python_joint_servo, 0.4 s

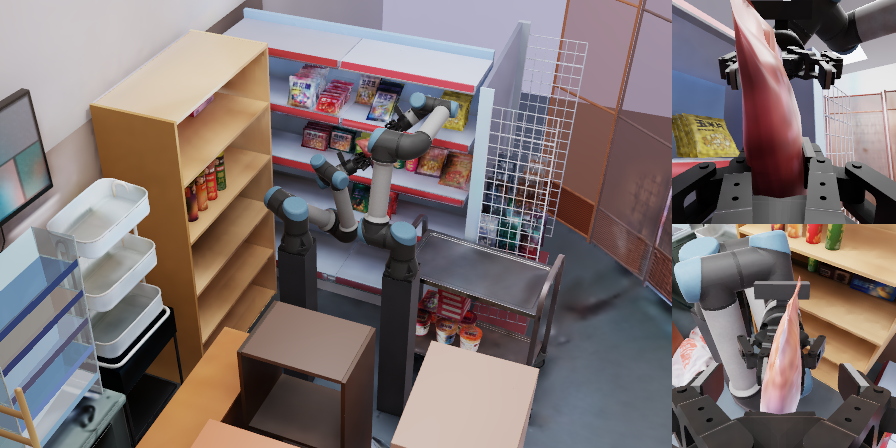R joints -183 -76 75 -50 -51 -142, 466 2 -21, -45 66 -60, 82 57 0, 85. L joints -212 39 -142 76 111 169, 439 40 -98, 51 -75 42, -83 -56 0, 27. Camera -2856 -1071 2003, 75 30 -59, 37 -93 0
right.servo_j([-3.199, -1.330, 1.313, -0.870, -0.890, -2.484])
right.gripper.move(0.085)
left.servo_j([-3.698, 0.678, -2.487, 1.334, 1.946, 2.955])
left.gripper.move(0.027)

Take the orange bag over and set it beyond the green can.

right.servo_j([-3.226, -1.306, 1.244, -0.808, -0.907, -2.509])
left.servo_j([-3.698, 0.680, -2.487, 1.334, 1.946, 2.955])
